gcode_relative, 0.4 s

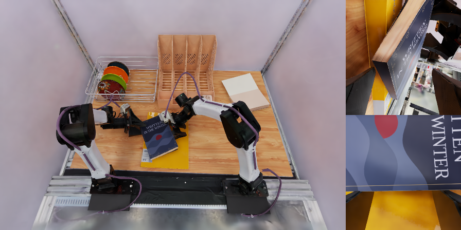R 276 34 33, -31 67 -68, 93 37 -5, 83. L 283 194 55, 22 -91 -34, 10 -32 94, 78. Camera -108 14 855, 51 2 -86, 1 -100 -1

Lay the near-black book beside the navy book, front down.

T1 G91 G1 X0.0 Y0.0 Z0.0 A0.0 B0.0 C0.0 S84.0
T2 G91 G1 X4.8 Y-6.4 Z5.3 A0.0 B0.6 C0.3 S60.7
